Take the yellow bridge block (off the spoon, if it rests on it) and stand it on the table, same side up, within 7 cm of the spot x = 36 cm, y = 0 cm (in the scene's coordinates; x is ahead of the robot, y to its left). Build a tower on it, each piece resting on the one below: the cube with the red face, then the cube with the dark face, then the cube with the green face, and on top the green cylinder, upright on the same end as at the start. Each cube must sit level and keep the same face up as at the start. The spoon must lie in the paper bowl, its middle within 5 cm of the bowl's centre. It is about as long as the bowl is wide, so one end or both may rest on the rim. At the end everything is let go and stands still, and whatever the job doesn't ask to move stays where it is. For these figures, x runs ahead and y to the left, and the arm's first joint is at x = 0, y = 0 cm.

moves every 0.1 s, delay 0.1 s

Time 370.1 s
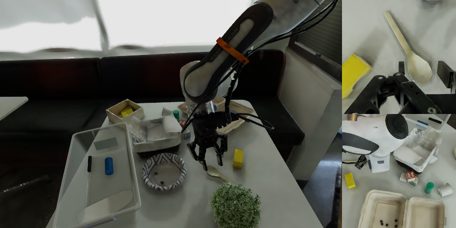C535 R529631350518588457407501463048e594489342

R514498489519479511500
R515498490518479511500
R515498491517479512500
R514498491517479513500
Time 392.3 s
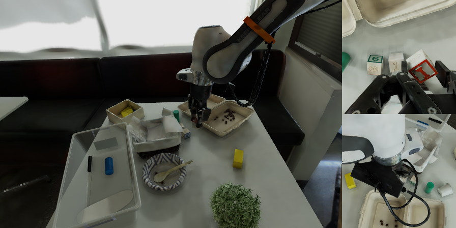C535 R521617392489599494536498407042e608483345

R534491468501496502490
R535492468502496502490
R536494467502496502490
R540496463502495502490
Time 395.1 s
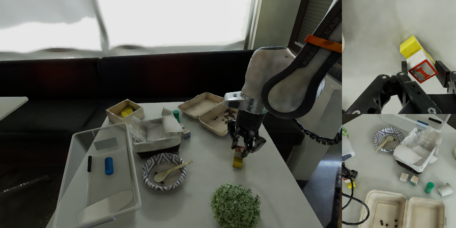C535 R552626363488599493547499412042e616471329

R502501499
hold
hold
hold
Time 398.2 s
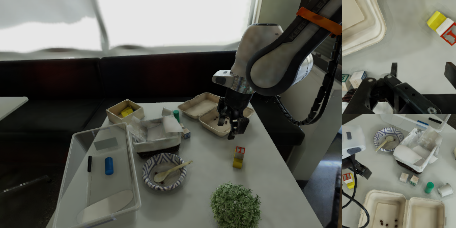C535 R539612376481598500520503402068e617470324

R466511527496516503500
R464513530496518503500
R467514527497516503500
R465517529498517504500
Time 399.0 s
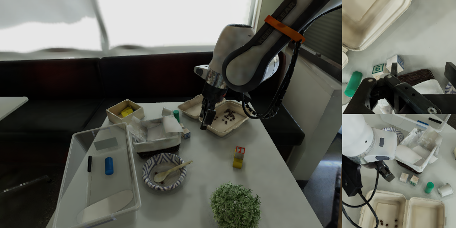C535 R521613390474597504486501401068e609477336

R475524523499511501500
R479524521499509501500
R484522517500507500500
R488523514500504500500
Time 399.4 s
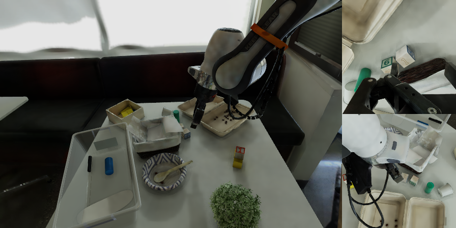C535 R515615395473596507476500403068e605481340

R492524511
R494524510
R495525509
R495525509
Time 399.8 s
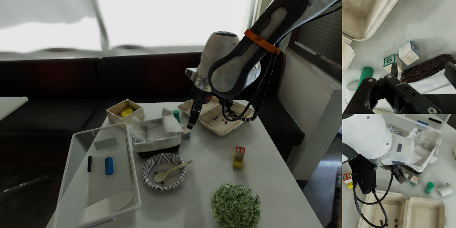C535 R513618397472596507474500403068e603484342

R495525508
R496523507
R497520506
R499518506
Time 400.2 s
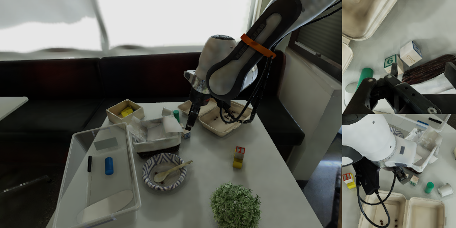C535 R511620397472596507474499403068e601485343

R500516505
R501516505
R500514504
R499510503
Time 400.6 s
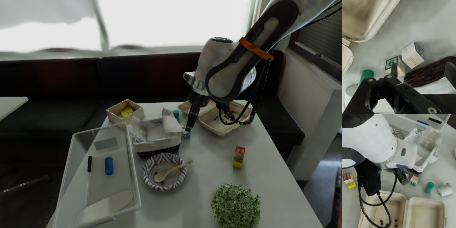C535 R511623398473596507474500403068e600487344

R499505502
hold
hold
R501497499
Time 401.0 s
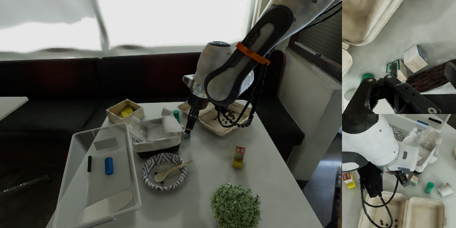C535 R511625399473596507474500403068e599488346

R502498499
R502498498
R502498498
R502498498
R502498498
R502498498
R502498498
R502498498
R502498498
R502499498
R502499498
hold
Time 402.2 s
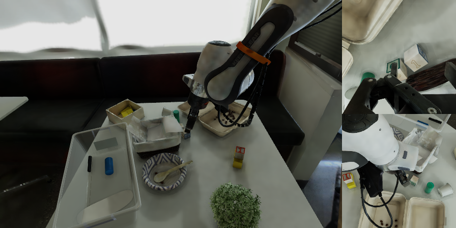C535 R511624399473596507474500403068e599488345

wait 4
R497507502
R495514503
R495514503
R493519504
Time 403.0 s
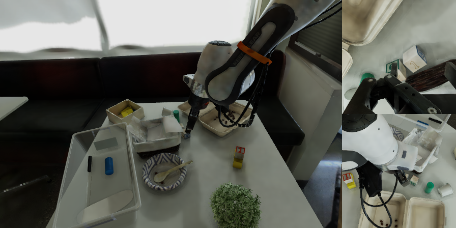C535 R511625398474596507474500403068e599488345

R492521505
R490521507
R489519508
R489518509
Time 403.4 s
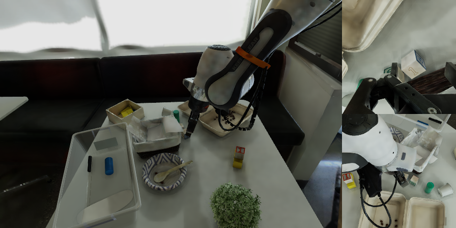C535 R511629398474596507474500403068e598490346

R489518509
R489518509
R490516509
R490515508
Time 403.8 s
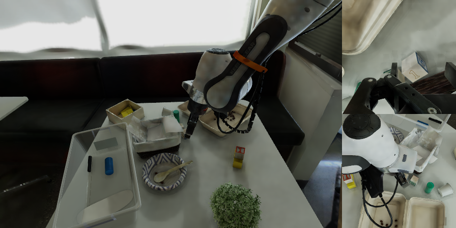C535 R510631398474596507474500403068e596492347

R490514508
R491512508
R492511508
R492510508
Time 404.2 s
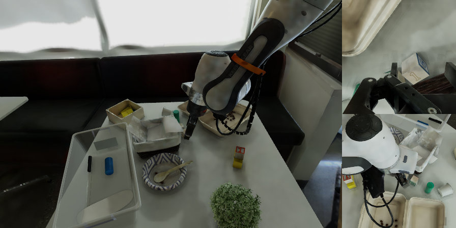C535 R510632398474596507474500403068e595493348

R493509508
R493509508
R494508506
R495507504
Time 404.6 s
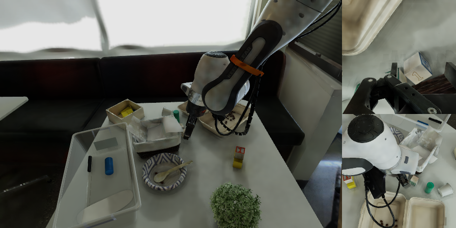C535 R509633399473596507474500403068e595494349

R497504502
hold
hold
R501497500
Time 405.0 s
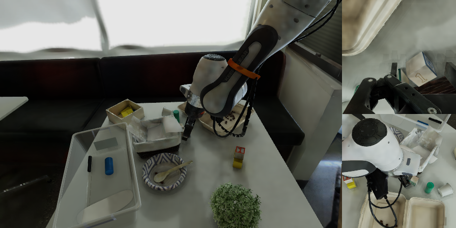C535 R508635400473596507474500403068e594496350

R501497499
R502498499
R502498499
R502498499
R502498499
R502498499
R502498499
R502498499
R502498499
R502498499
R502499498
R502499498
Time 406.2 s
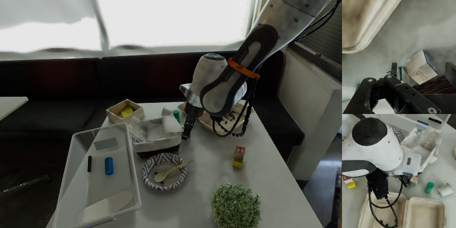C535 R508634400473596507474500403068e594496350

R502500498
R502500498
hold
hold
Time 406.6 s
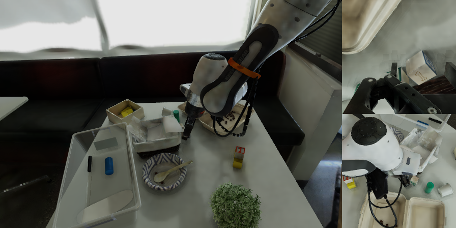C535 R508634400473596507474500403068e594495349

hold
hold
hold
R500500501500500500460
R500500501500500500460
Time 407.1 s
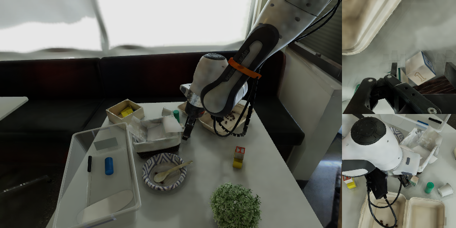C535 R508634400473596507474500403065e594495349

R500500500500500500460
R500500500500500500460
R500500500500500500460
R500500500500500500460
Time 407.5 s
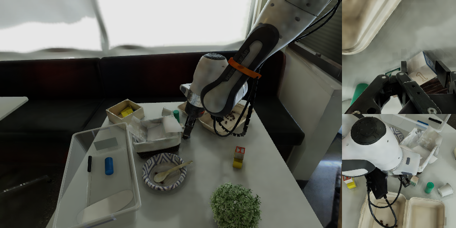C535 R508634400473596507474500403042e594495349

R500501500500500500460
R500500500500500500460
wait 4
R507485497
R513470494
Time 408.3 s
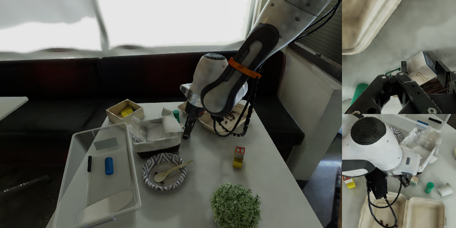C535 R509633400473596508474500403042e596493348

R524460485500508500490
R533456475499515500490
R539462466499520500490
R541468462499522500490
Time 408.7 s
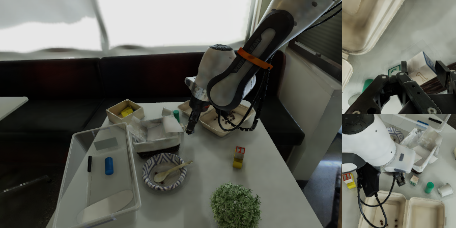C535 R515624396475596510464500407042e599486342

R535476468500520500490
R533480468500520501490
R532482469501520502490
R529485472501518502490
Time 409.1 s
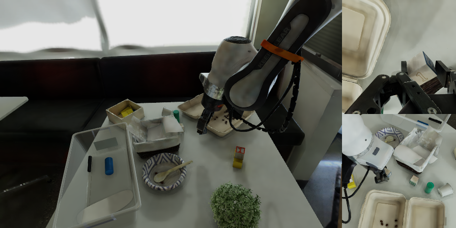C535 R526619387479597514445500416042e603477330

R531485470501519502490
R532485469501520502490
R529486472501518502490
R530487470501518502490
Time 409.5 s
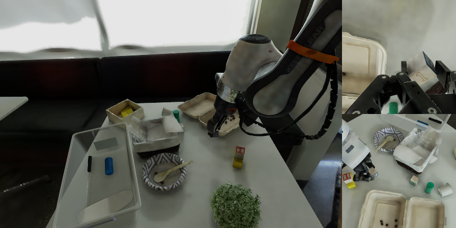C535 R536616379483597518429501429042e607471321

R531488469501519502490
R528489471501517503490
R526493471501515503490
R523496474501512503490
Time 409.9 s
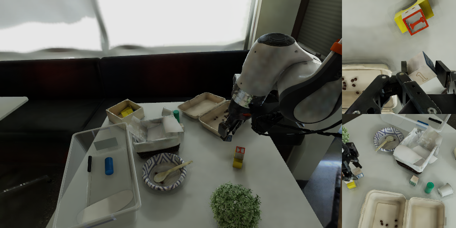C535 R546614370486597522418501443042e613468314

R520498478501510502490
R516499482500508502490
R511498487500506502490
R505501492500503501490
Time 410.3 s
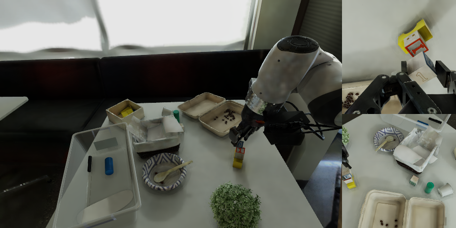C535 R552615364488596523412500452042e618466312

R501504497
R499506500
R498508502
R497511502
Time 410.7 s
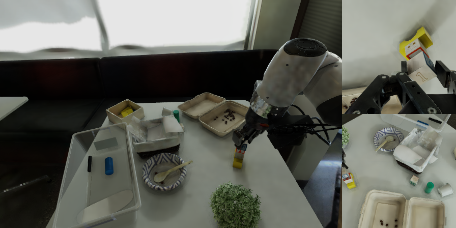C535 R554616362488596524411501454042e619466312

R496513503
R494513503
R493510505
R491508506
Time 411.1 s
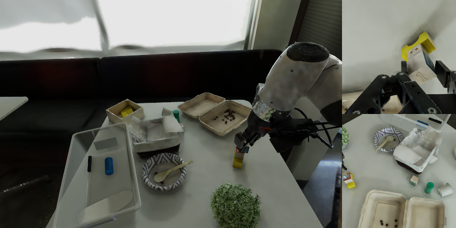C535 R555618361489596524411501454042e618466313

R491505507
R490504506
R491504506
R491504506
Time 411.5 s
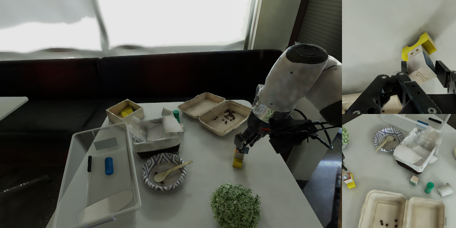C535 R555618361488596524411501454042e616467314

R493504505
R495504504
R497503502
hold
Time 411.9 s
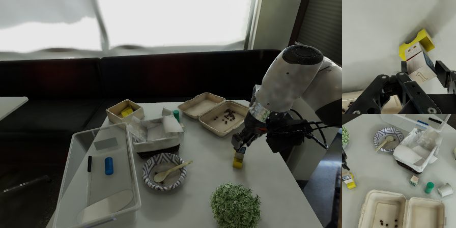C535 R553619363487596524412500453042e614468315

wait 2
R502499499
R502499499
R502499499
R501499499
R501499499
R501499499
R501499499
R501499499
R501499499
R501499499
R501499499
R501499499
R501499499
R501499499500500500526
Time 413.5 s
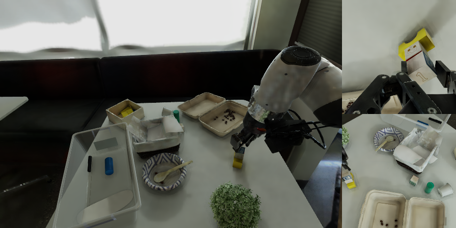C535 R553620363487596524412500453042e613468315

R501499499500500500526
R501499500500500500526
R500498500501500501519
R499498501501500501511
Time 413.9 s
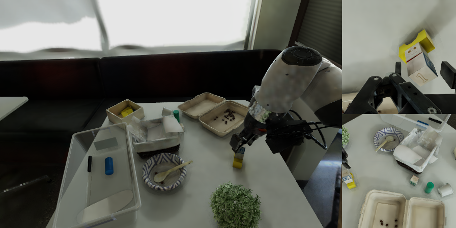C535 R553620362487596524412500453067e614468315

R499498501
R499499502
R499500502
hold
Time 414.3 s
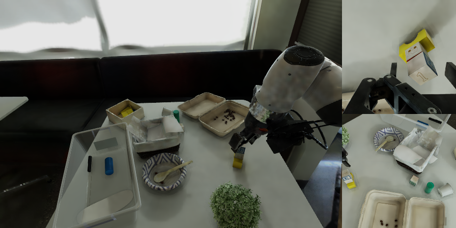C535 R553619363487596524412500453069e614468315

hold
R498500501
R498501500
R498501500
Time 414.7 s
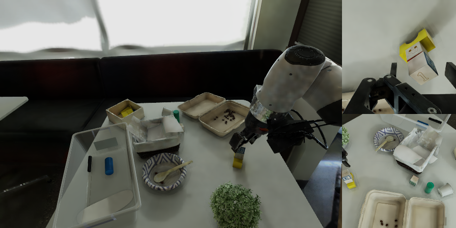C535 R553619363487596524412500453069e615467315

R498487501
R498474501
R491468510498504498500
R488468515495508496500
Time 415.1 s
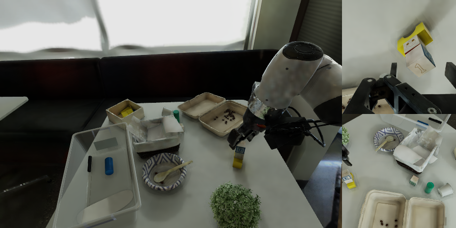C535 R551615366486596525410498455069e616467313

R488475513494509495500
R482482516492511495500
R478489521491514495500
R480494519492511495500
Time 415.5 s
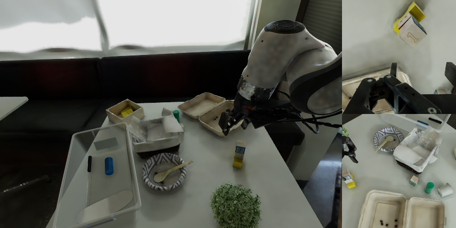C535 R546606372491597521405498469069e619466310

R476499523491512495500
R473503526489514495500
R475506522490512495500
R471507525489513495500
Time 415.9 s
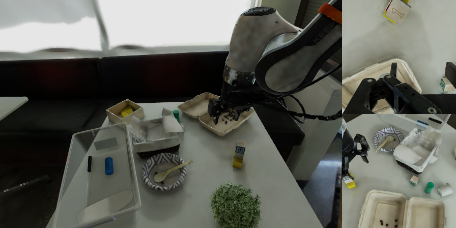C535 R540603380495599515401497483069e614467312

R469509526488515496500
R473509522489513497500
R470510525488514498500
R469510526487515498500
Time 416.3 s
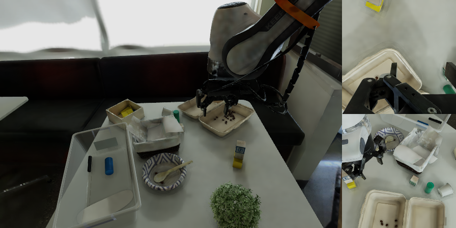C535 R533602389498600508400498499069e605471317

R471510521488513498500
R468511524488515499500
R465513524487517500500
R468513519488515500500
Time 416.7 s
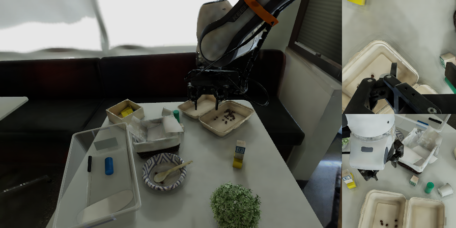C535 R525601399499600499401499516069e596477323

R465515522488515501500
R462517523487517502500
R466516518488515502500
R464520520487515503500
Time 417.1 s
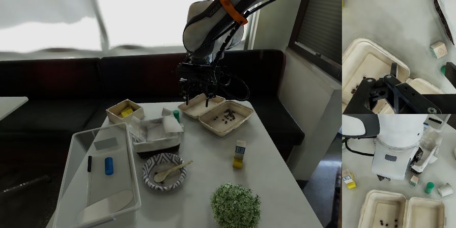C535 R519602406497600494405499530069e590483329

R461523521486517504500
R464522517487514504500
R468530511490510503500
R473535504492506502500
